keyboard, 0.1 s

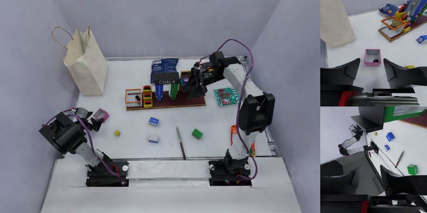R 126 705 475, -88 46 -10, 46 89 2, 59. L -364 895 447, 49 18 85, 87 -4 -50, 77. Camera 954, 0 87 49, 100 0 0

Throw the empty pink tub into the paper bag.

R> x1 L> w1
